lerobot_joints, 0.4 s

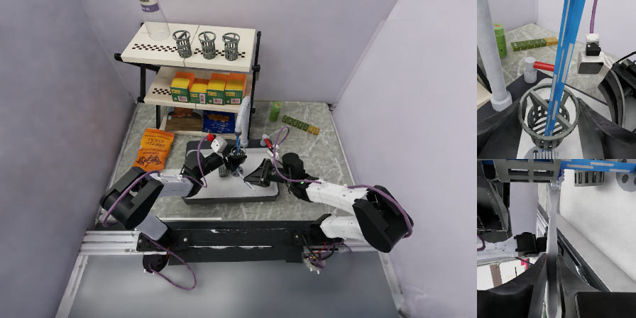R joints 32 74 23 28 -33 67, 209 -29 133, 36 88 -32, 6 -36 -93, 12. L joints -38 91 29 68 22 -10, 301 0 188, 52 -85 12, -85 -50 13, 57. Camera -131 33 864, 51 -3 -86, -3 -100 2
{"right_j1.pos": 32.4, "right_j2.pos": 74.4, "right_j3.pos": 23.2, "right_j4.pos": 27.9, "right_j5.pos": -32.7, "right_j6.pos": 67.1, "right_grip.pos": 14, "left_j1.pos": -37.6, "left_j2.pos": 91.2, "left_j3.pos": 29.5, "left_j4.pos": 68.2, "left_j5.pos": 22.1, "left_j6.pos": -9.8, "left_grip.pos": 66}

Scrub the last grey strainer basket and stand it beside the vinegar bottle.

{"right_j1.pos": 31.6, "right_j2.pos": 73.3, "right_j3.pos": 24.1, "right_j4.pos": 29.8, "right_j5.pos": -34.9, "right_j6.pos": 67.0, "right_grip.pos": 0, "left_j1.pos": -37.6, "left_j2.pos": 91.3, "left_j3.pos": 29.5, "left_j4.pos": 68.2, "left_j5.pos": 22.1, "left_j6.pos": -9.8, "left_grip.pos": 18}
